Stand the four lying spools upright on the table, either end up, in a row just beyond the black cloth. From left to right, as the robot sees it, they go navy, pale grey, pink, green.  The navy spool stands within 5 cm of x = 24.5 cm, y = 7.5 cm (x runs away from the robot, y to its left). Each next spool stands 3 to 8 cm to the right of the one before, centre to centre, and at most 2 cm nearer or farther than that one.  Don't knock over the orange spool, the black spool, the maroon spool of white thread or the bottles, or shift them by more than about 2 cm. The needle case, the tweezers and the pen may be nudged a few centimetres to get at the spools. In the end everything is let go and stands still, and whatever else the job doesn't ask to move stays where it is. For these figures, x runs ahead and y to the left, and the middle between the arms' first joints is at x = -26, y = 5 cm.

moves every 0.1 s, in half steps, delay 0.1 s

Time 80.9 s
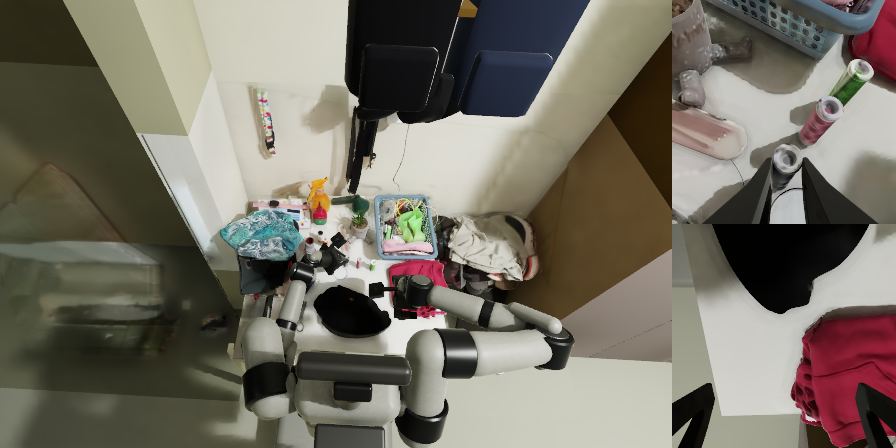C556 R555770361499600500504501600089e609684307 L516793415574559532549486414018e460762312

L502502498500500500519
L502502498500500500513
L500502498
hold
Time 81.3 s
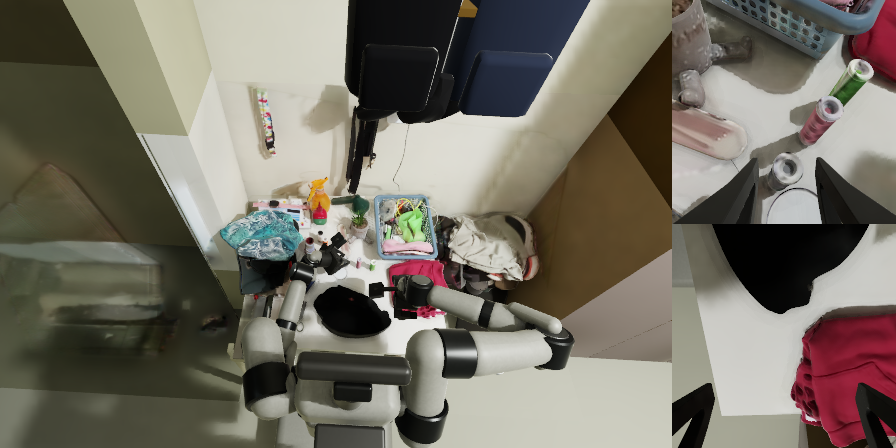C556 R555770361499600500504501600089e609684307 L516793415574559532549486414035e460762312

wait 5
L498492498500504502500
L496484498500508502500
L490480492500516508500
L490468492504522510500
L490472494509528516500
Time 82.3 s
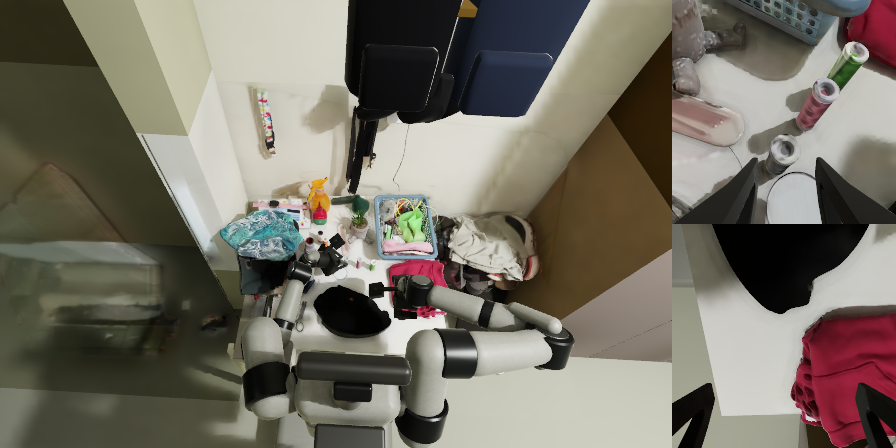C556 R555770361499600500504501600089e609684307 L513793413574562528545486412035e457761313

L494488490513532517500
L493496488515534519500
L489498486513534519500
L489502486511534520500
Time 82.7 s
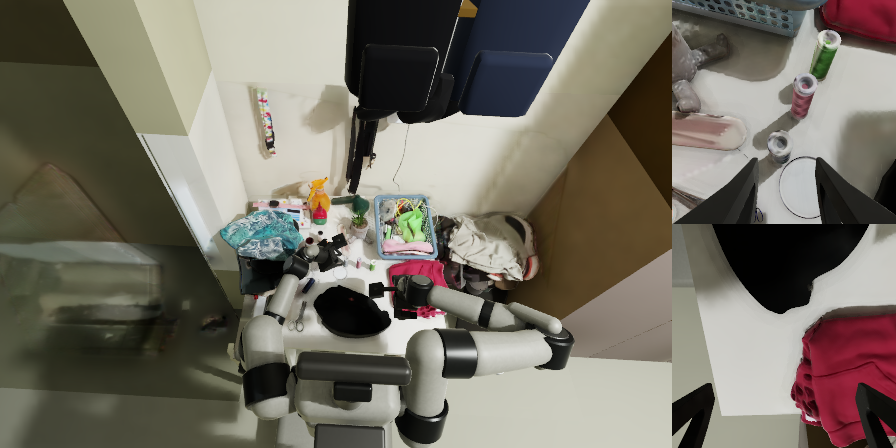C556 R555770361499600500504501600089e609684307 L512789412571568519526501403035e449757317

L489502488513532521500
L489502486513534521500
L489500486511534520500
L486502491511532522500
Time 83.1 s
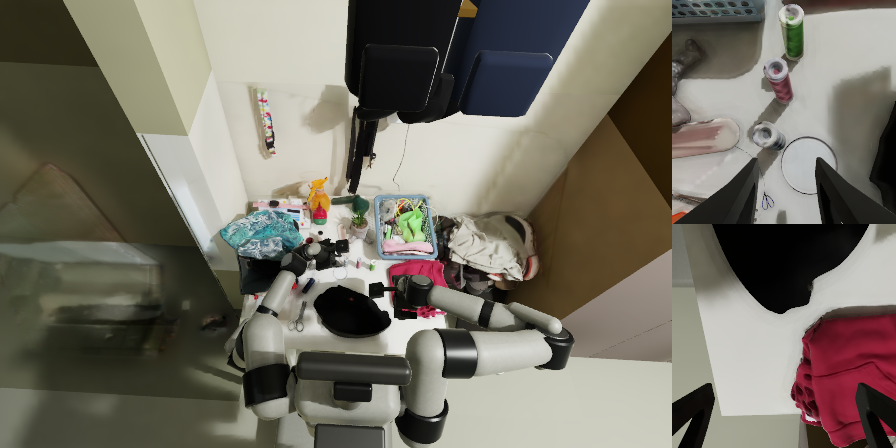C556 R555770361499600500504501600089e609684307 L510789410565575512503513401035e443752320

L487502489513532521500
L487502487513532519500
L483502489511532522500
L483504489511532522500e475464521
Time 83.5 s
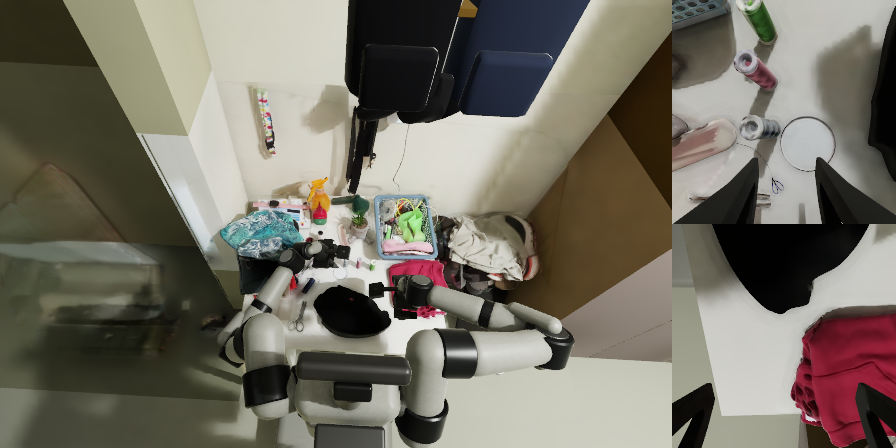C556 R555770361499600500504501600089e609684307 L507789409556583507479522405035e438747323

L487500489513532521500
L484500491513532521500
L484500493513532521500
L484502491511532522500
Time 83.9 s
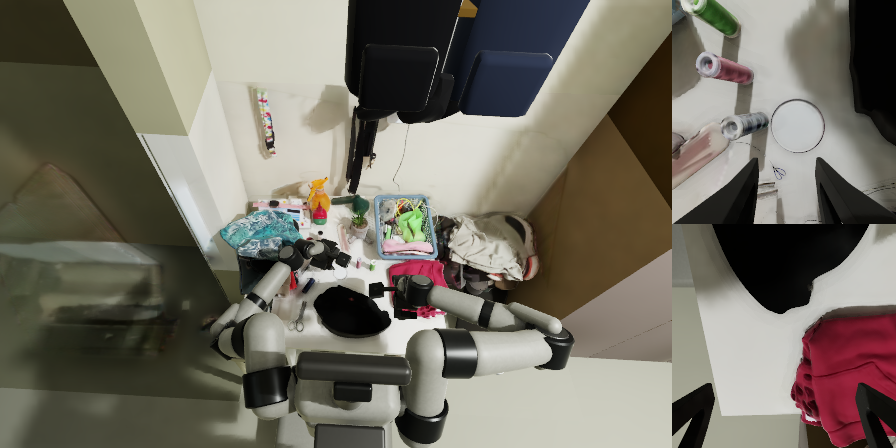C556 R555770361499600500504501600089e609684307 L505789407545589505455527415035e434742326

L484502491513530521500
L482502491513530521500
L483502489513532521500e483462519
L484500491513532523500e485458519
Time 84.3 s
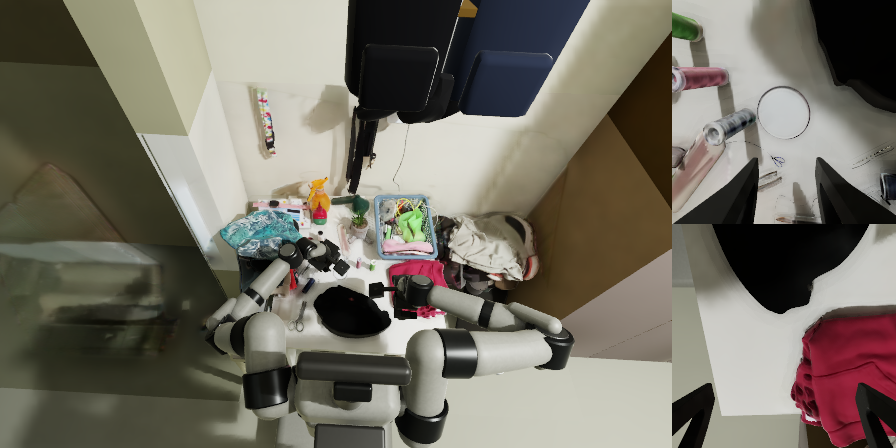C556 R555770361499600500504501600089e609684307 L503789405534594505435528430035e432737328

L482496497515530521500
L482496499515530519500
L486500493513532519500
L488500493513530521500
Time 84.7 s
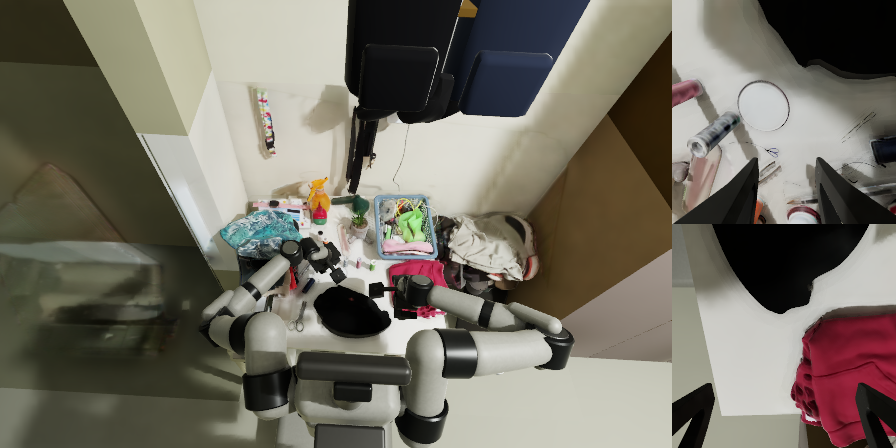C556 R555770361499600500504501600089e609684307 L500789403522597509417523449035e429731331

L486498497515530521500
L486498495515532519500
L486498493515530519500
L482500491515532517500e486470503
